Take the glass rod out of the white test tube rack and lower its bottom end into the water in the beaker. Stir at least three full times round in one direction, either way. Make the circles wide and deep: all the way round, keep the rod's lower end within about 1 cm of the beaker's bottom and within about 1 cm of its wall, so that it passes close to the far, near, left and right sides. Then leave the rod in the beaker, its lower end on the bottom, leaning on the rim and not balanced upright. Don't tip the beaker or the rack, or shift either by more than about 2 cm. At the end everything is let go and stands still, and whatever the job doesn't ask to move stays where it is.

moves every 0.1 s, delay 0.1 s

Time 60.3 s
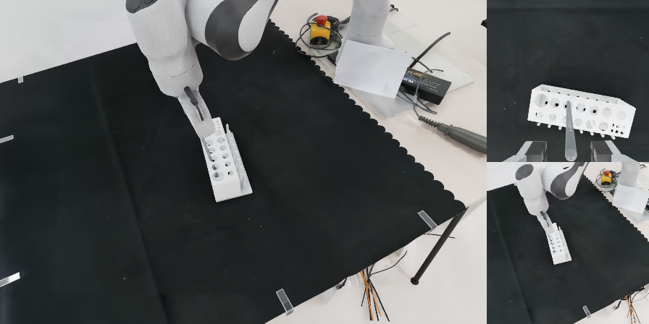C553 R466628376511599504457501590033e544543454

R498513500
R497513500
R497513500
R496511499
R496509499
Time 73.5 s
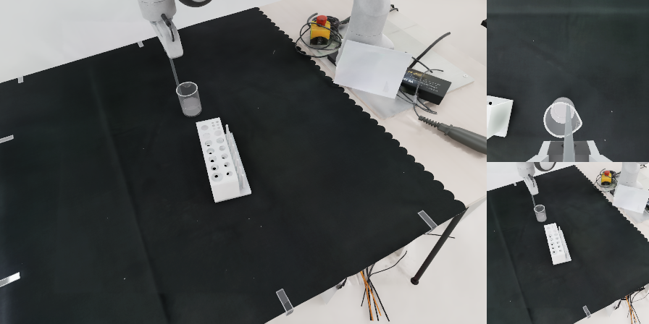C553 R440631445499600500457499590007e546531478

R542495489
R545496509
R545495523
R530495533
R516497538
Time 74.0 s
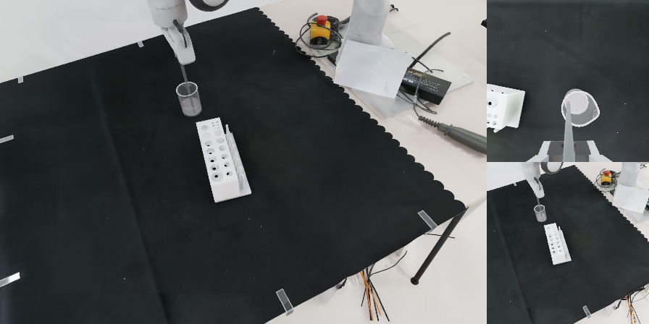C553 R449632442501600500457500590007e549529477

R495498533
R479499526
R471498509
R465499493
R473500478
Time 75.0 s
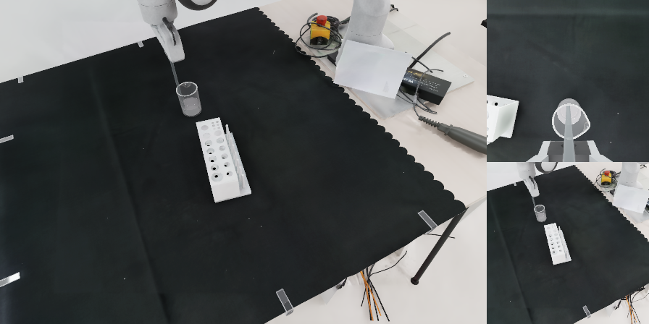C553 R442631441498600500456500590007e546531477

R545496517
R540495530
R524496533
R510496532
R500497526
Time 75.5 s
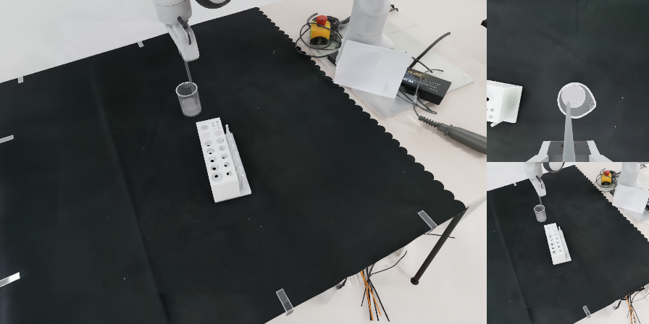C553 R451632445501600501458500591007e551528478

R499498518
R498498509
R496497501
R495497498
R493497497
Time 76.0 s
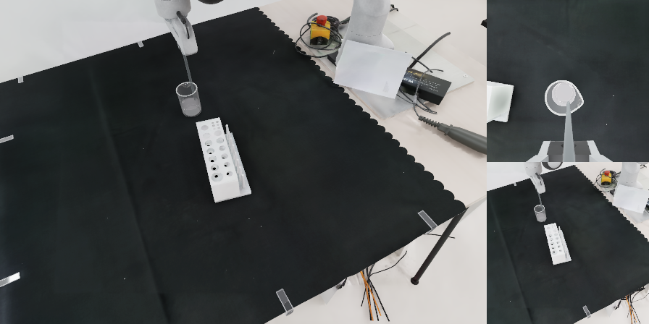C553 R449632450500600501458499591007e551527480

R492499496
R491500495
R492501495
R494501496
R497501496
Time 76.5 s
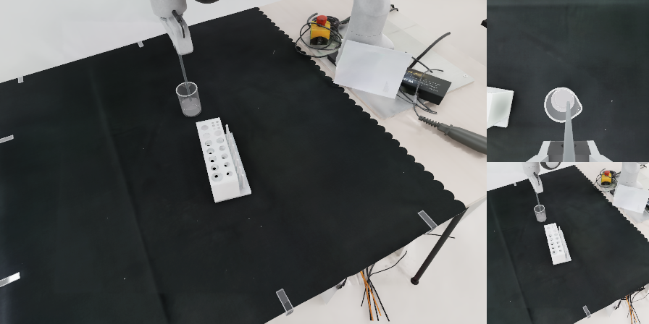C553 R446631449498600500458499591007e550528479

R500501497
R502500498
R502500498
R502500498
R502500498
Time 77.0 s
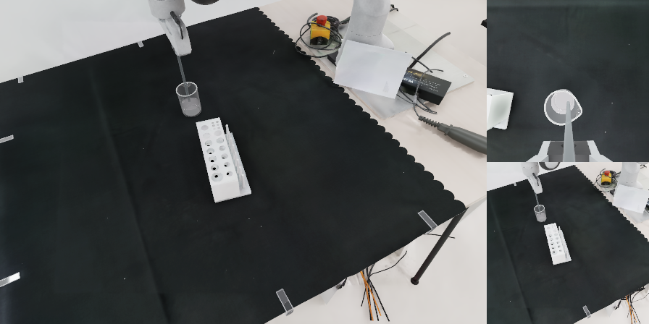C553 R445631449498600500458499591007e549529479

hold
hold
hold
R500500502
hold
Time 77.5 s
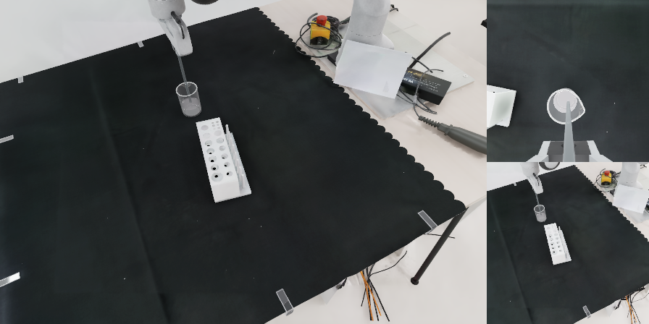C553 R446631448499600499456500590007e549529479

hold
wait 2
R507500500499500504493
R515500501498500508493
R527503503495501515493
R539503506493501521493
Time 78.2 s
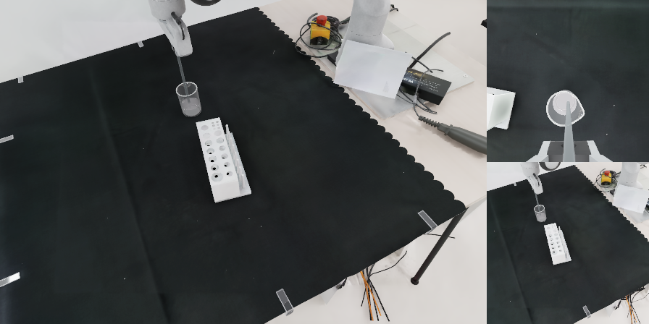C553 R445632448496600499456499590007e550528479

R540499507494501517493
R545503510494501516493
R542505509495501516493
R538506508494501516494
R532505506496501512493
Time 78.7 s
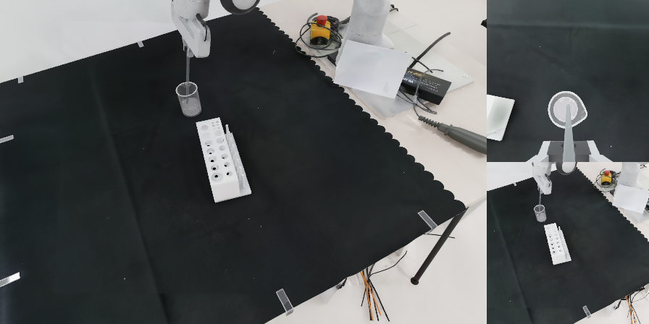C553 R453634449474596492456496590007e559523481

R529505506496501510493
R526506505497501508493
R524506504497501508493
R523506503497500507493
R523507503497500507493
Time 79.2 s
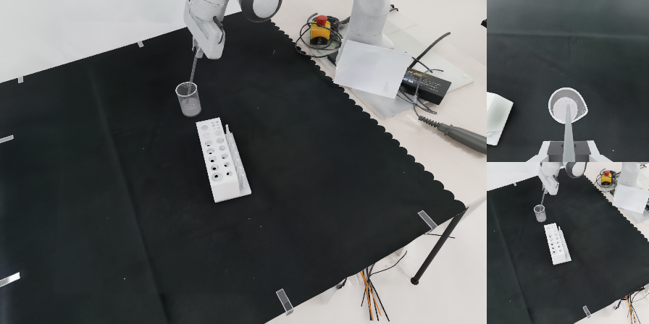C553 R458635451462592488457494590007e562522482

R521505502498500505493
R520505501498500505493
R520506501498499505493
R518505501498499504493
R516504500498499503493
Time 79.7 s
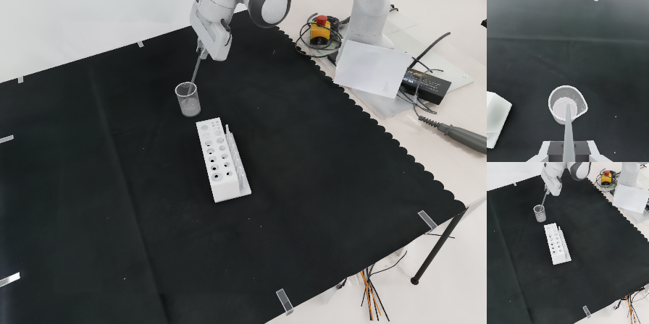C553 R461637452456589486459493591007e562522482

R514503500
R512502500
R512502500
R512502500
R511501500
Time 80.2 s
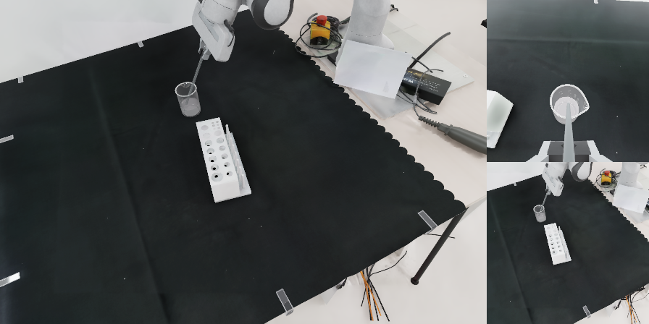C553 R462638452455588485458494591007e562522483

R509500501
R506499501
R503497501
R501497500
R499497500
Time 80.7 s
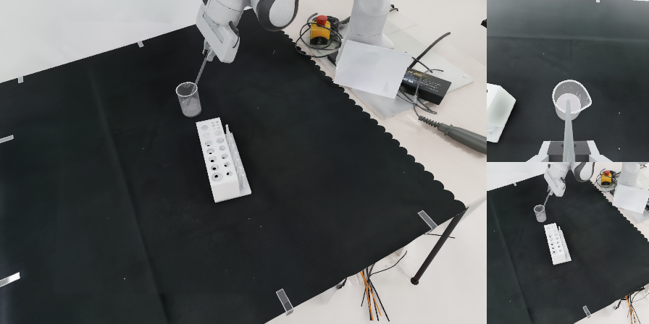C553 R465639451455588485458494590007e563521483

R498497500
R498497500
R498497500
R498497500
R498498500
hold
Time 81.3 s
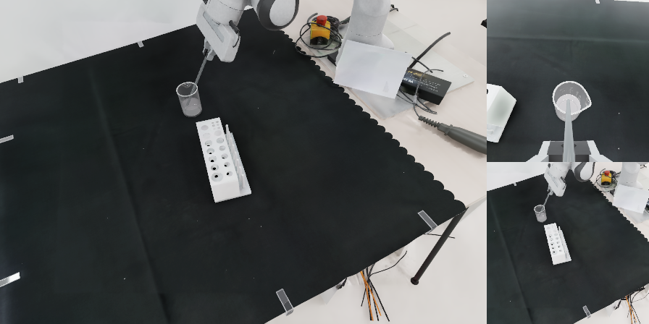C553 R465638451454588485458494590007e563521483

hold
hold
hold
R499500500501500499525
R499500499501500500525
R499500498500500500522
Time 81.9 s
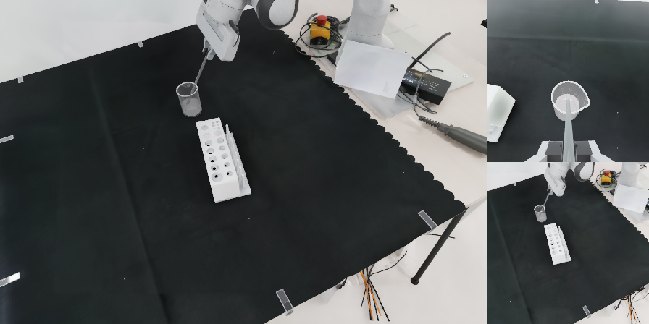C553 R465638452454588485458494591019e563521483

R499500497
R499500498
hold
hold
hold
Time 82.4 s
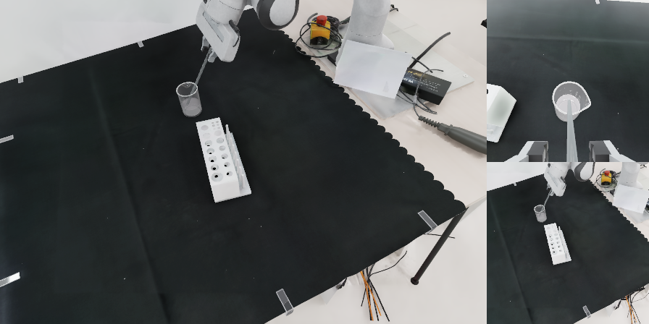C553 R465638452454588485458493590031e564521483

hold
R505491501500500500524
R510482502500500500524
R518464505500500500537
R527450509500500500523
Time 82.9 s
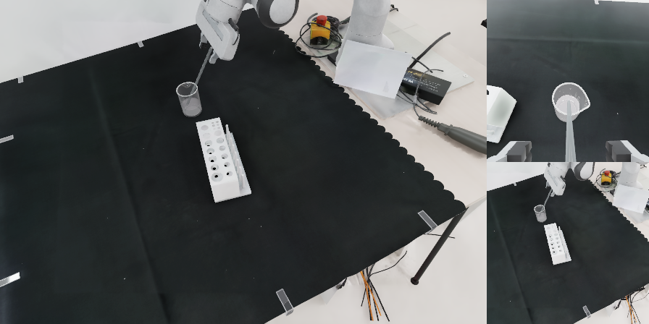C553 R465636451455588485458494591060e566520484

R531449511500500500514
R532454513
R526471511
R519487508
R512499505
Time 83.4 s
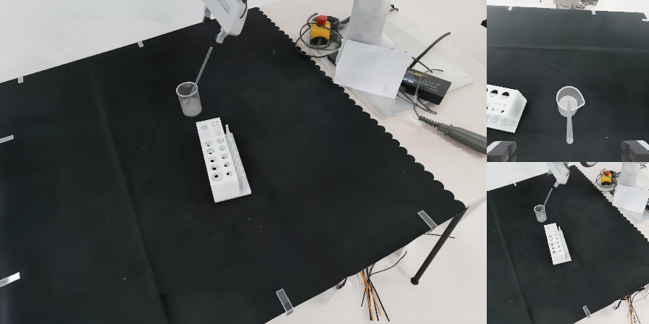C553 R471619453455588485458494591078e583516489

R508505504
R505506503
R504505503
R503503502
R502502500
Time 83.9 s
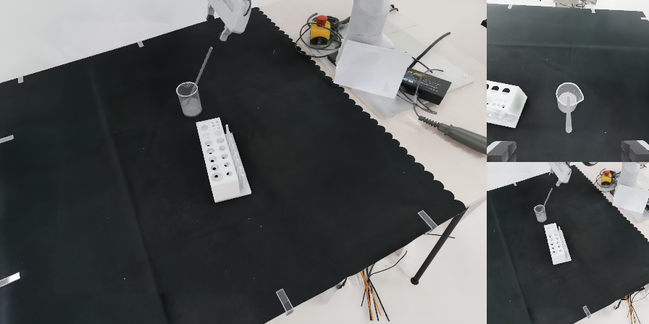C553 R473620455455588485458494591078e586516490

R502500498
R501499497
R500499497
hold
hold
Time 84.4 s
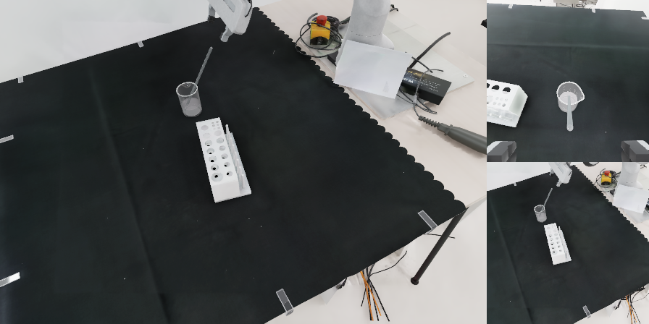C553 R474620454455588485458494591078e586516490

hold
hold
hold
hold
hold
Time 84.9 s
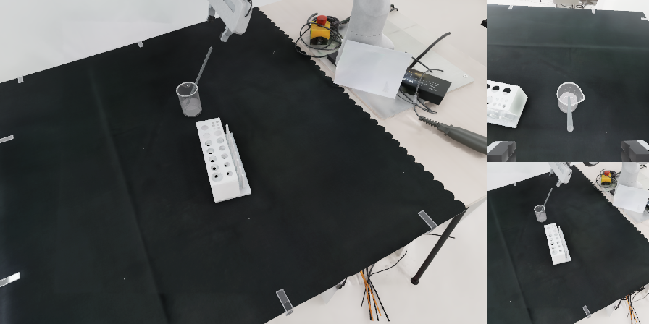C553 R473620454455588485458494591078e586516490

hold
hold
hold
hold
hold
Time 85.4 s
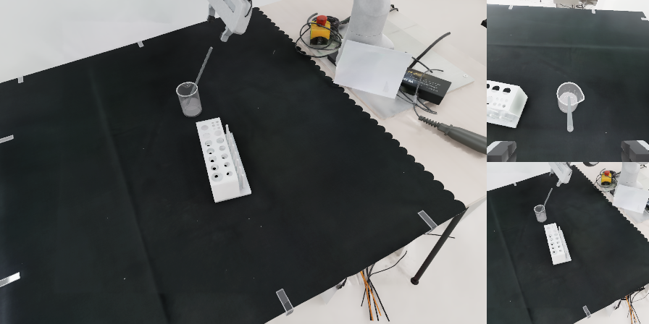C553 R473620454455588485458494591078e586516490

hold
hold
hold
hold
hold
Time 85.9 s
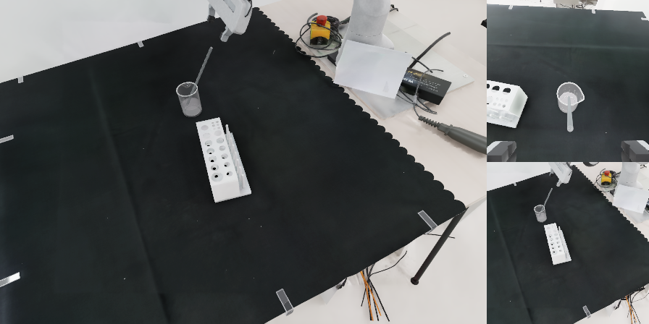C553 R473620454455588485458494591078e586516490

done
